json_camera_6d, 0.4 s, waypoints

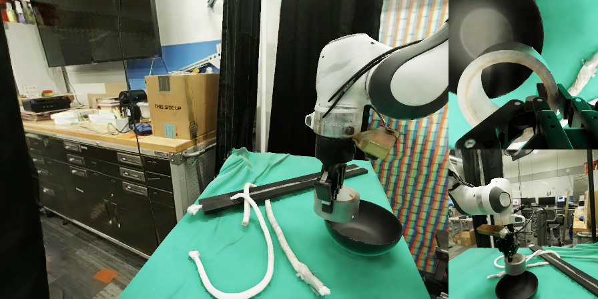R 238 127 541, 7 95 31, -65 28 -70, 13. Camera 423, -4 -95 -30
{"arm": {"position": [0.238, 0.127, 0.541], "rotation": [0.753, 0.153, -0.640, -0.654, 0.275, -0.705], "gripper": 0.013}}

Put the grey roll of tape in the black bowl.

{"arm": {"position": [0.288, 0.117, 0.538], "rotation": [0.769, 0.168, -0.617, -0.638, 0.253, -0.727], "gripper": 0.000}}
